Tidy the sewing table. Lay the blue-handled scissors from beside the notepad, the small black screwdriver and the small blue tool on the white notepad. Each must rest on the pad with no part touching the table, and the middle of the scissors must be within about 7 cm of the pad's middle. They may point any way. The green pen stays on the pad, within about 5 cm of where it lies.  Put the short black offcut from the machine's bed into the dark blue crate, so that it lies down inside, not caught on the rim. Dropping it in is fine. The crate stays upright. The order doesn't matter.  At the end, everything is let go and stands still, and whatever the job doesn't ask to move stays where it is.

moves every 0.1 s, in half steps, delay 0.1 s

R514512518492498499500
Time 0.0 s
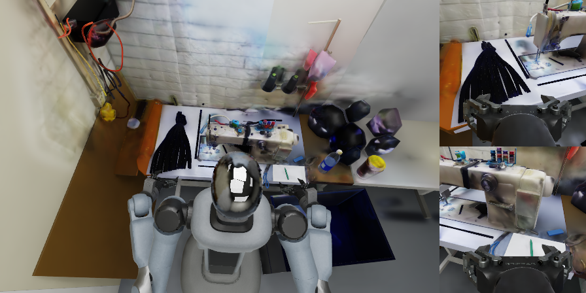C560 R601795374483559579598499521103e599749229 L440798383527559576594501466104e443762238

R531524537485494496500
R552534564479490492495e646510592
R563546575473490493495e708440621
R574552584468488488492
R580564579464486486495
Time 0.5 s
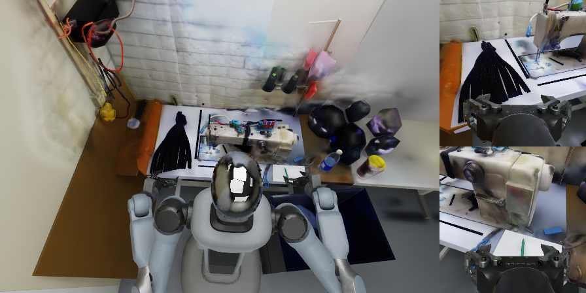C560 R612804389480574564596501529098e628739253 L440798383527559576594501466104e443762238

R584560585464486486487e640368695
R589558586466488484490e607316727
R591554586468490482493
R600554577467490480500
R582556567470490481500e449374736
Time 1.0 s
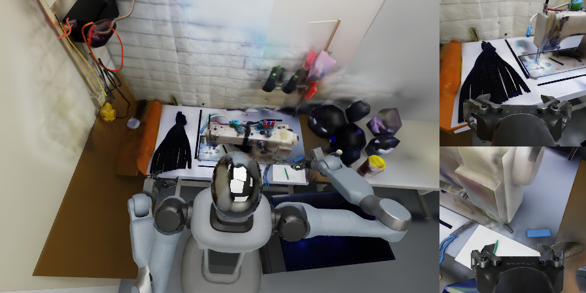C560 R628817409481591537592502540086e653700303 L440798383527559576594501466104e443762238

R565546557478492484500
R543532527487496491500
R529516523493498495500
R513508511
R507502505e493496513
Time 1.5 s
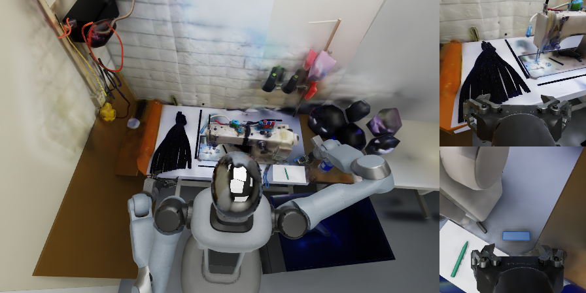C560 R638823418487596526590500544086e645688333 L440798383527559576594501466104e443762238

hold
hold
hold
hold
R495508511
R488516522
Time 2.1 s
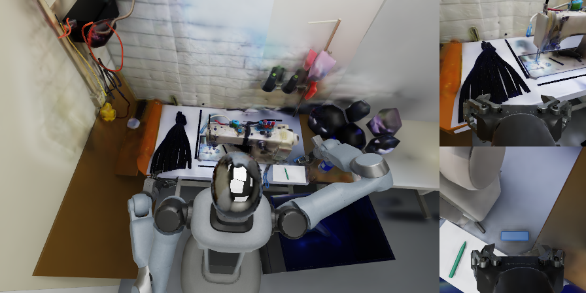C560 R637824419487596526590500544086e644688335 L440798383527559576594501466104e443762238

R486528522
R490534519
R497530508
R500524502
R504516500
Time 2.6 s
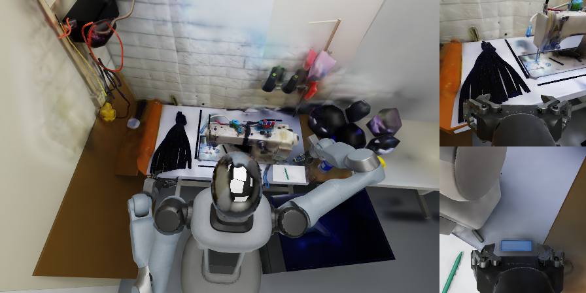C560 R635830423487596526590500544086e642691341 L440798383527559576594501466104e443762238

R502510500
R500506502500500498470
R500504500500500498470
R500504498500500500478
R500504496500500500490
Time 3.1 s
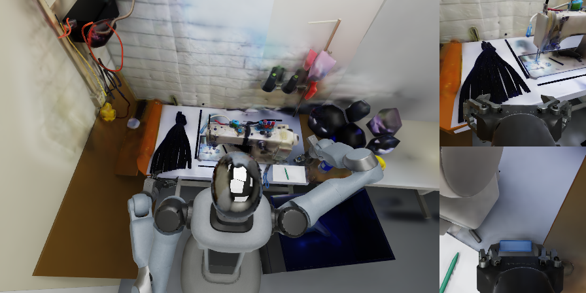C560 R635831423488596526590500544067e642691342 L440798383527559576594501466104e443762238

R500494496498500500490
R500484496498500500490
R498464498
R498452496
R496468498
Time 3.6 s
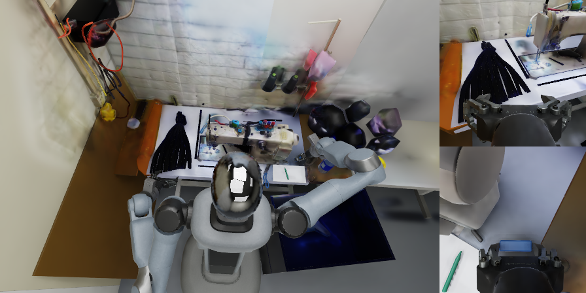C560 R636825423488596526590500544067e642689340 L440798383527559576594501466104e443762238

R496490498
R497502494
R499502494
R500502496
hold
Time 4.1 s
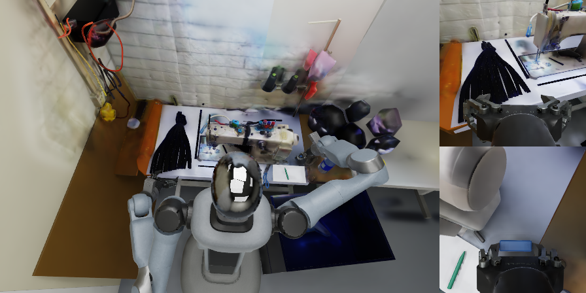C560 R635823423487596526590500544067e643687338 L440798383527559576594501466104e443762238

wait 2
R487500489500496500490
R474500481500492500490
R456500469500486500490
R445498462502480500490
R425498448500474502490
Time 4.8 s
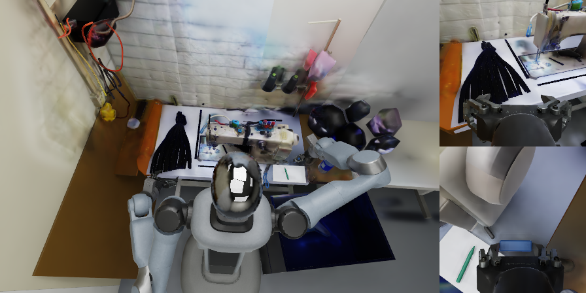C560 R628824417486596525585499553067e643686336 L440798383527559576594501466104e443762238

R412498438500472502490
R404496435500470502490
R399498431500468502490
R410500440500472502490
R421502445500476502490
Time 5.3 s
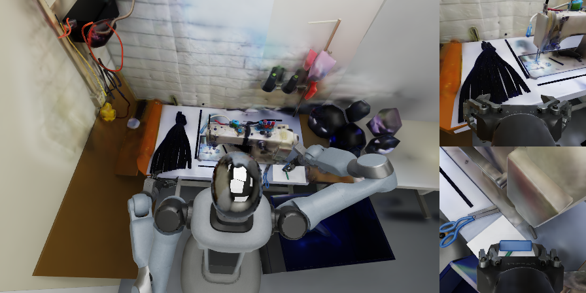C560 R606823401479596520569500573067e644683332 L440798383527559576594501466104e443762238

R447516464500484500490
R465528476500490500490
R487530489
R493524495
R500514504
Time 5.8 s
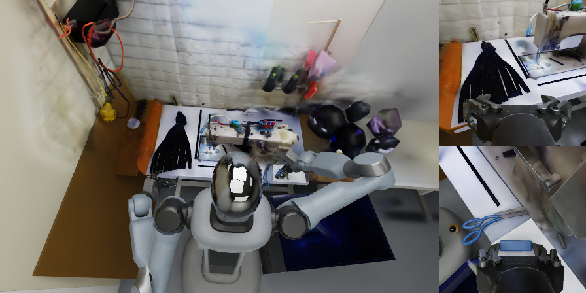C560 R599829395477596518562500578067e644684334 L440798383527559576594501466104e443762238

R503508506
R503504506500500500515
R502502504500500500515
R502502504500500500512
hold
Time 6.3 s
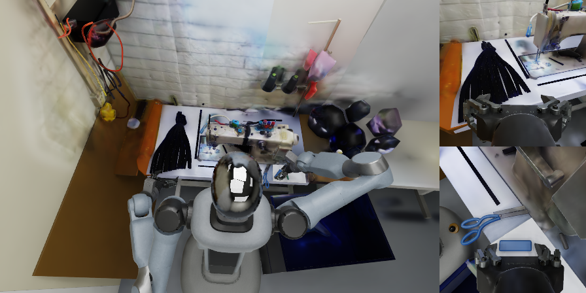C560 R599830395477596518562500578080e643685336 L440798383527559576594501466104e443762238

hold
hold
hold
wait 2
R502478502502500502500
R505456505502502504500
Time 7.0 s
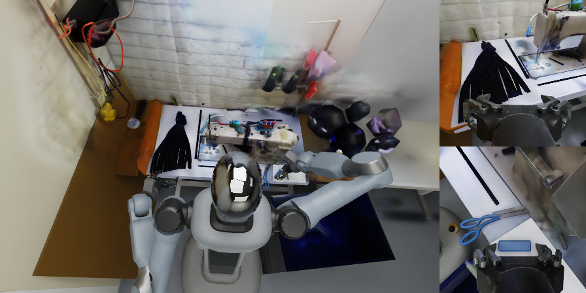C560 R599829396477596518562500578080e644685333 L440798383527559576594501466104e443762238

R518458520512508513489
R532472532518512520489
R548492533518516520481
R549498541520516520486
R549504539521516522480
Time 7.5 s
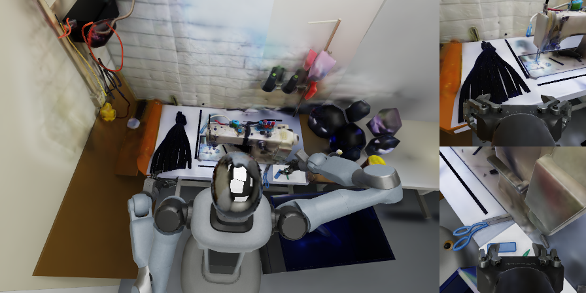C560 R605822404464587534569500572061e649688322 L440798383527559576594501466104e443762238

R552508534520516520487
R550506534520514518477
R548506533520514518483
R539506524516512512489
R532508512509508507500
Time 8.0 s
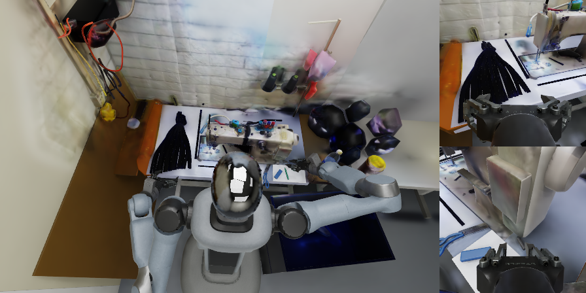C560 R616823412456573553577500564034e652696317 L440798383527559576594501466104e443762238

R515502508504504504500
R508502503
hold
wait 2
R493508509
R484516520500502500500
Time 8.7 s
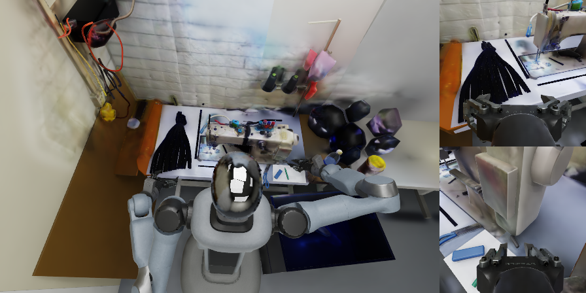C560 R617824414456571555578500562034e652698319 L440798383527559576594501466104e443762238

R482526522
R486532518
R495530509
R498524504
R502516502
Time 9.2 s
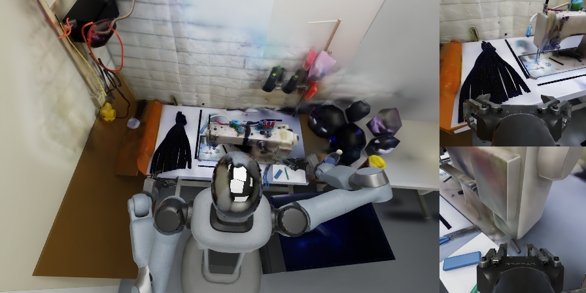C560 R614830418456571555579500562034e650700327 L440798383527559576594501466104e443762238

R502510500
R504504500500502500466
R502502500500502500466
R500502500500502500477
R504502504502502500488
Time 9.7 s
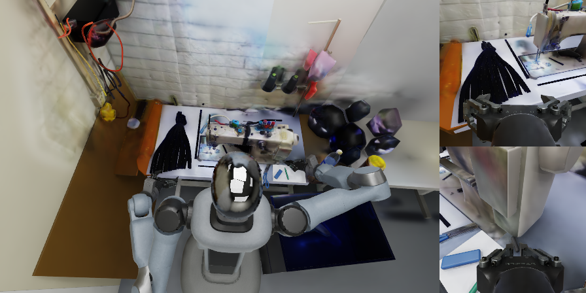C560 R613831417456571555579501562013e649700328 L440798383527559576594501466104e443762238

R504492504502502500488
R504482504500502498488
R504460504
R498444504502500500493
R493458505502500502493
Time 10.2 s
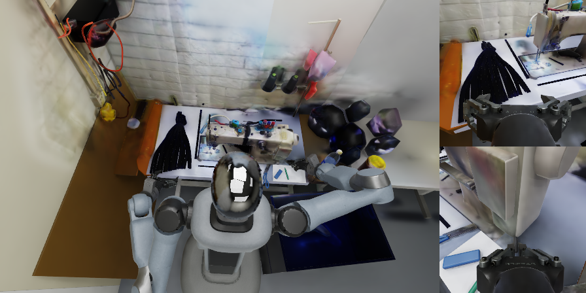C560 R615825417458572556579500561008e650698325 L440798383527559576594501466104e443762238

R491482505502498502493
R490492503
R490494503
R490494503
R490494503
R492494503
R492494503
R492494503
R492494503
R492494503
R492494503
R492494503
R492494503
R492494503
R492494503
R505494491
R518494480
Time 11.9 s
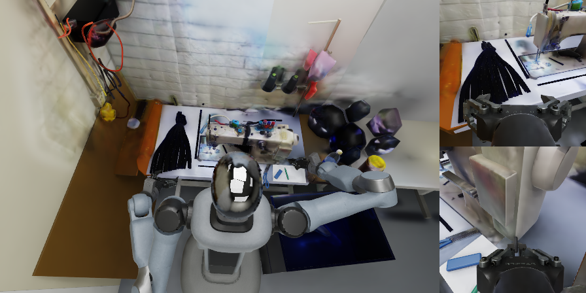C560 R615823417457571556579499562008e652698319 L440798383527559576594501466104e443762238

R542496461
R562502442498504500493
R575504435
R579502434
R563518452
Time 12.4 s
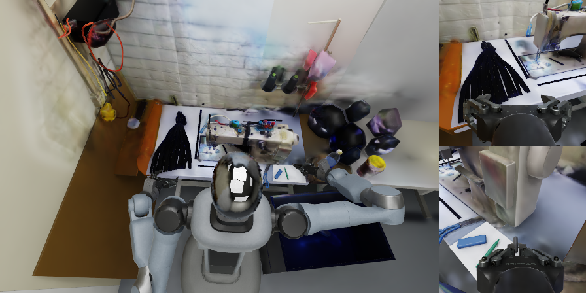C560 R627822404455571555578500563008e654700308 L440798383527559576594501466104e443762238

R545532471500504502493
R526536483
R520538484
R511526493
R511518493
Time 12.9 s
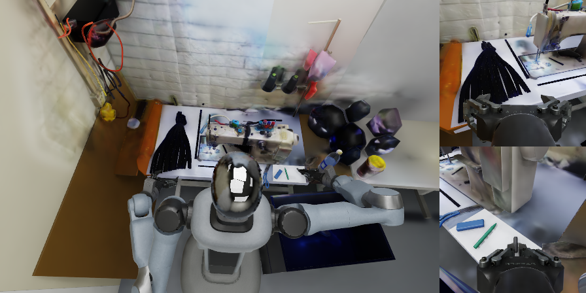C560 R631827401455569556578501562008e654701307 L440798383527559576594501466104e443762238

R511512495498502496516
R512510497498502498516
R510508497498502498513
R509508495e501504492
R509506495
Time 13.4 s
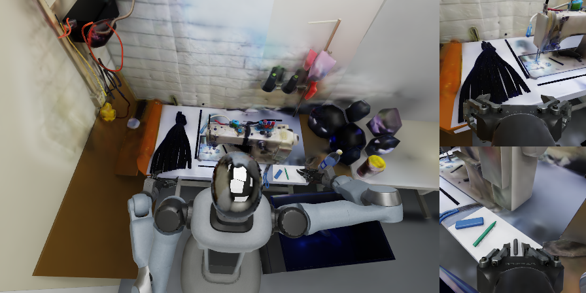C560 R631828401455570556578501562022e654701309 L440798383527559576594501466104e443762238

R507506493
R505506493
R504504496
R504502498
hold
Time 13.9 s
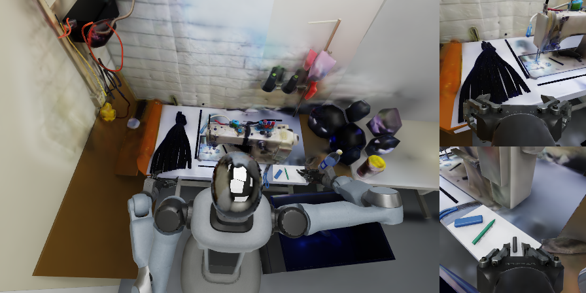C560 R632829400456570556579501561022e654702306 L440798383527559576594501466104e443762238

hold
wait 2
R494478499500504500500
R490454499500506498500
R458454503498518498500
R433466512496530498500
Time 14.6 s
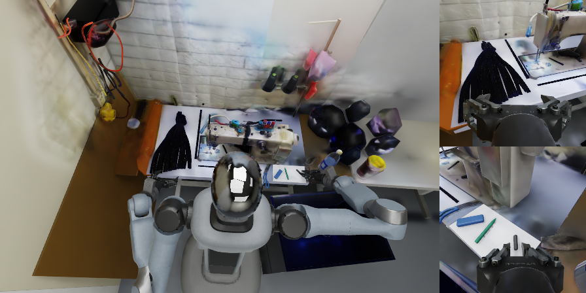C560 R632825398463575555583500555022e654707293 L440798383527559576594501466104e443762238

R411474511496530500500e484552429
R414482506494528499500
R419494495492530497513
R417494496492528497513
R415494494490528499509
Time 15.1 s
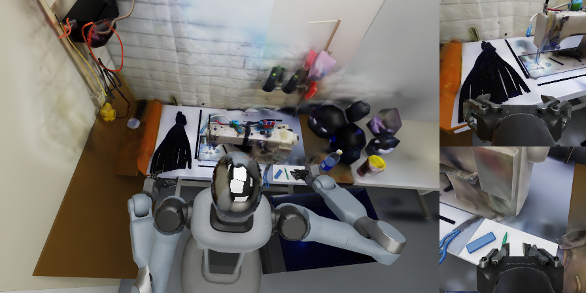C560 R615823398484579559596500527033e652720280 L440798383527559576594501466104e443762238

R421494495490528499500
R423494497490528499500e490578517
R420492501490530501500e472624505
R418490504492530503500
R418490506492530503500
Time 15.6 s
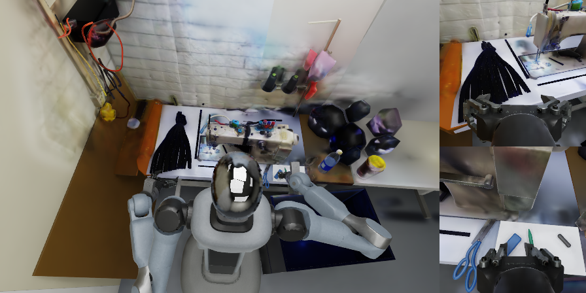C560 R599824396502586551600500497034e648737286 L440798383527559576594501466104e443762238

R422494501490530503500
R422492503493530505500e447596563
R428494502493528505500e456570574
R436494502490528503500
R450496502492522503500
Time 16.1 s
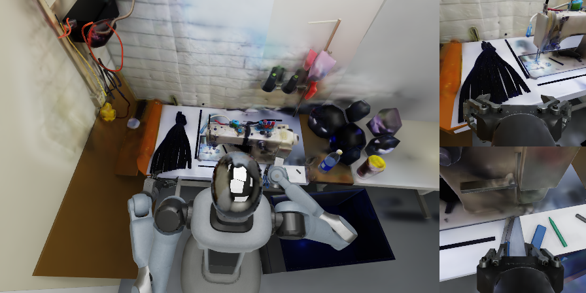C560 R582824394513591540595500469034e636761297 L440798383527559576594501466104e443762238

R466500504496514502500e510482571
R488500503498506500500
R505496505
hold
R504500502
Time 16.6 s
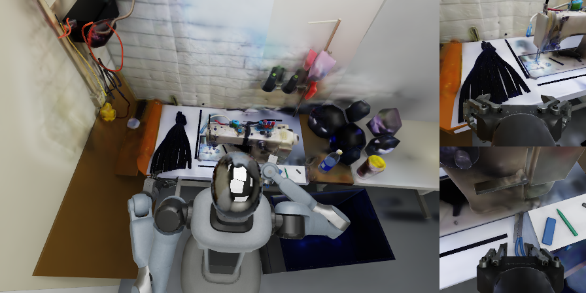C560 R577824395514592538593501464034e634763306 L440798383527559576594501466104e443762238

hold
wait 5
R508508515500502500500
R515516528
R519524538502504500500e507488525
R521530542502506500500e507486529
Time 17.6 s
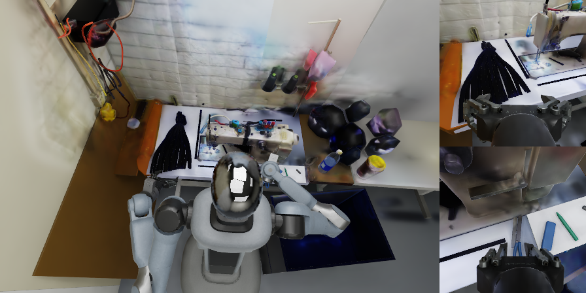C560 R580826399514591538593501462034e634763308 L440798383527559576594501466104e443762238

R517530526
R507526511
R496518500
R496512498e507488511
R496506498500500500474e510482515
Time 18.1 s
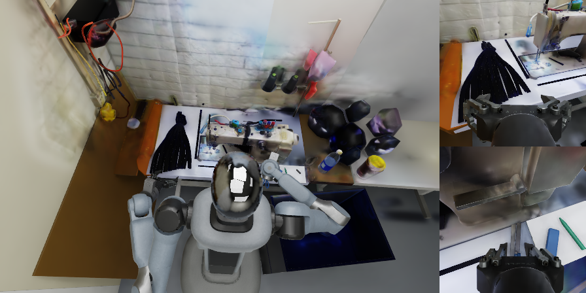C560 R583831403516591538592500460035e635761311 L440798383527559576594501466104e443762238

R498506498498500500474
R496506496498500502482
R498506496498500502490
R498494496498500500490
R498484496498500500490
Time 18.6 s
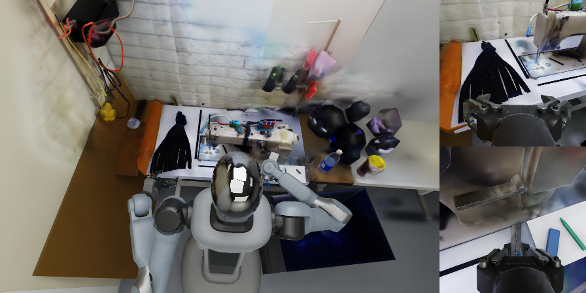C560 R583831403516591537592500460020e637759313 L440798383527559576594501466104e443762238

R496458498
R496434504e518468518
R497450508e516472516
R497478508
R496496500
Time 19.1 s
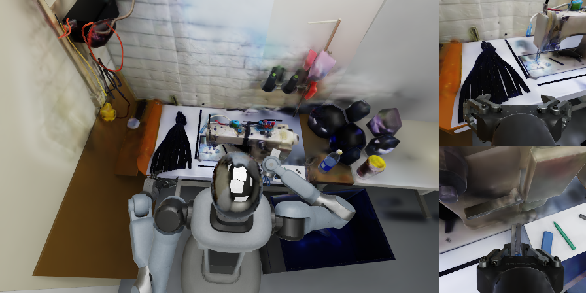C560 R583823402516592537592500460020e638755315 L440798383527559576594501466104e443762238

R496496502
R496496502
R496494502
R496496502
hold
hold
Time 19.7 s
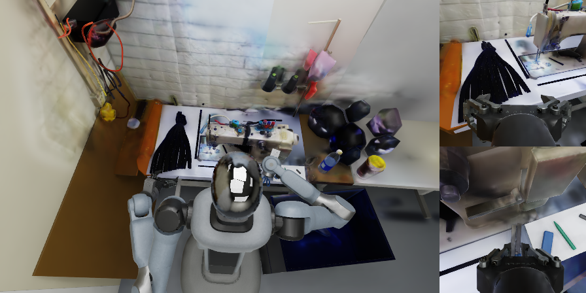C560 R582823403516592537592500460020e639754315 L440798383527559576594501466104e443762238

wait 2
R516498500502490500490
R532500500502480500490
R558502495500472498490
R562502497498468498490e554406459
R572502496498466498490e548400460
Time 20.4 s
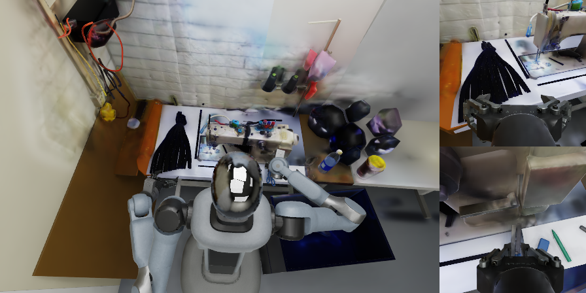C560 R589822403507591540598501479020e646743309 L440798383527559576594501466104e443762238

R572502498500466498490
R576504495500468496490
R572506494498468496490
R574506495498468498490
R574506495498470498490
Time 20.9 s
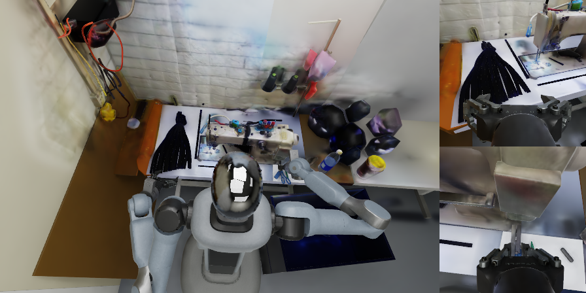C560 R604822404494591542599501512020e653724300 L440798383527559576594501466104e443762238

R578508493498470496490
R574508493498468498490
R566520496498476498490
R554534500498484498490
R528536497498492500490
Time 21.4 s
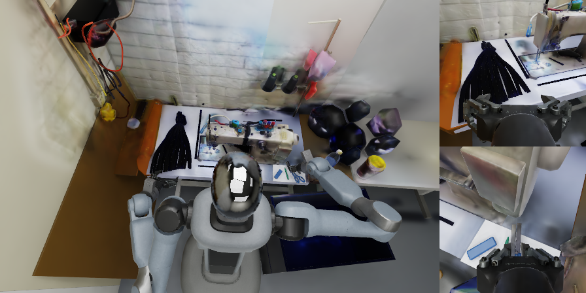C560 R618825403485591538593500537020e655716297 L440798383527559576594501466104e443762238

R514528498
R506518497
R503514494
R504510496500500498514
R504508496500500498513
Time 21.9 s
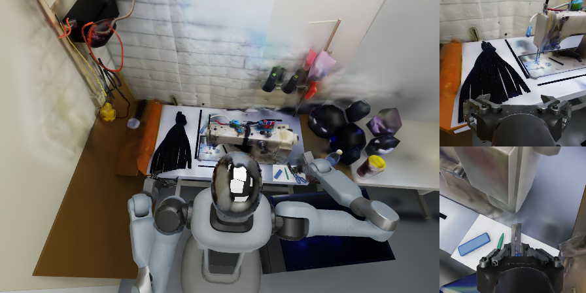C560 R620829403484591538593500538021e654717298 L440798383527559576594501466104e443762238

R502506496498500500511e501492506
R501506494e501492506
R508500499
R508500499
R504504496
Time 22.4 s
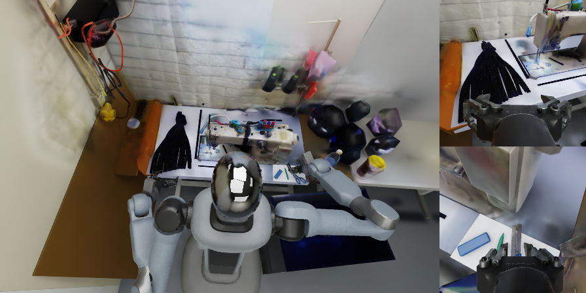C560 R620829403484591538592500538032e654717298 L440798383527559576594501466104e443762238

R504504496
hold
hold
hold
hold
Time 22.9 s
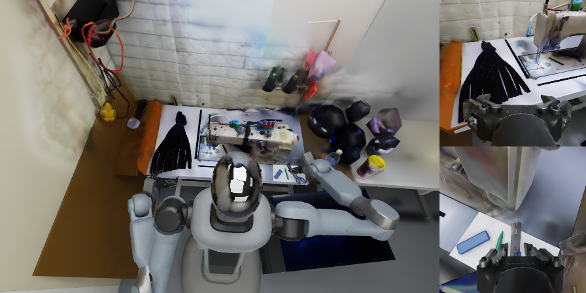C560 R620829403484591538592500538032e655716298 L440798383527559576594501466104e443762238

hold
R494476501502500500493
R488452501502500500493
R446456506506500501495
R406474509513500505500
R371492501515496508500
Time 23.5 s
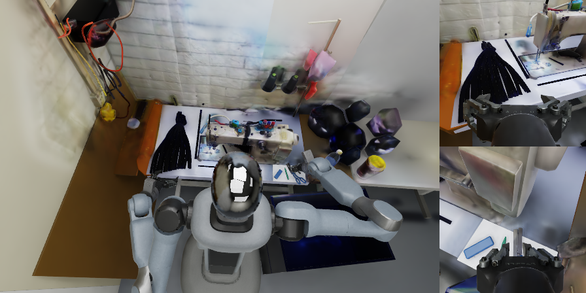C560 R613822405485589543593499536026e655716298 L440798383527559576594501466104e443762238

R365500498513496509500
R361504498513496509500
R363500502515498508500
R364502506513498509500
R364502512513498509500
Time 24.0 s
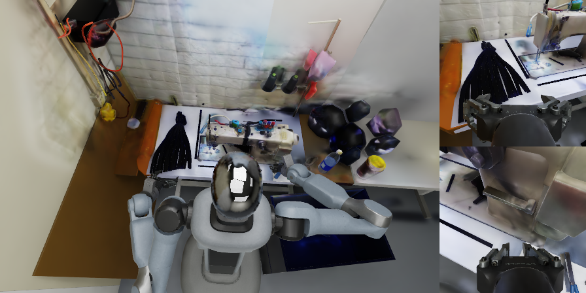C560 R581822407480582554593499537026e652728303 L440798383527559576594501466104e443762238

R370500523515498508500
R372502527513498509500
R375502535513498507500
R380504542515498506500
R387504552515500506500
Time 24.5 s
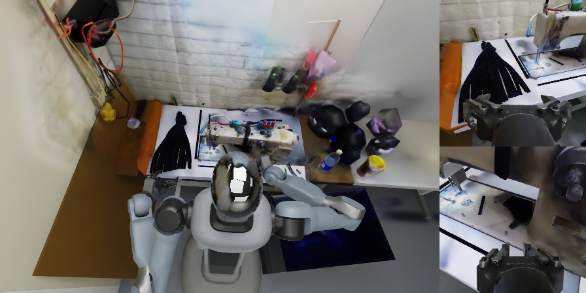C560 R550822415474572564593500538026e641750314 L440798383527559576594501466104e443762238

R392506557513500507500
R398504560513500507500
R407506561513500505500
R425508551508502503500
R441506543506502503500
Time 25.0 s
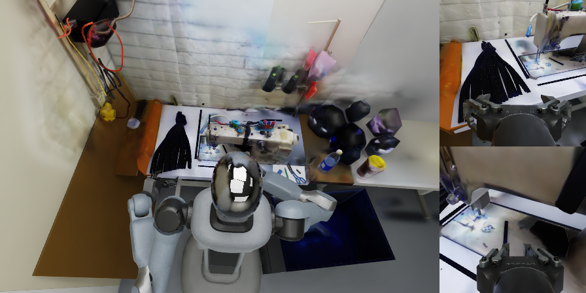C560 R525823429471564571592500538026e626766327 L440798383527559576594501466104e443762238

R463504531e472506536
R474504521504500500500e483498530
R489500513
R494500503
hold
